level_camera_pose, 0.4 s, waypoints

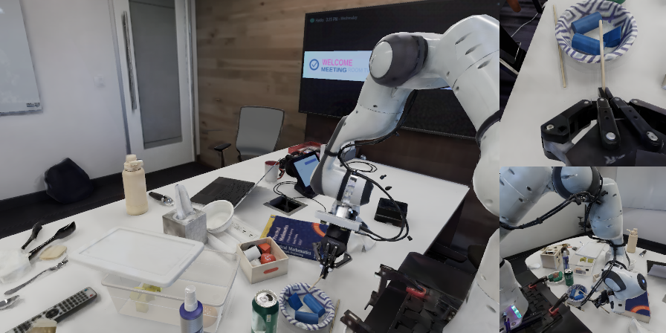R 249 606 709, -36 77 -53, -80 4 59, 4. Camera 646, 1 34 94, 100 -3 0
R562651427464577447420504559004

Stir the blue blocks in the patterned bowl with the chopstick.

R562654423465573442419508558028
